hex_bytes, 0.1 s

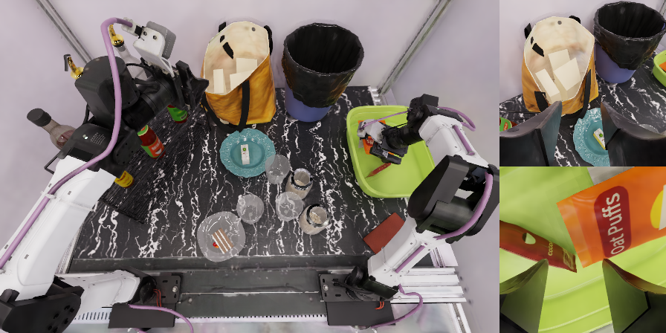R 455 704 389, -11 96 26, 35 -21 91, 59. L -127 374 398, 51 10 85, 86 -1 -51, 45. Camera 780, -2 90 43, 100 2 0

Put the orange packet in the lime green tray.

7FF8017FA8008008004EF8008008008008008007A5
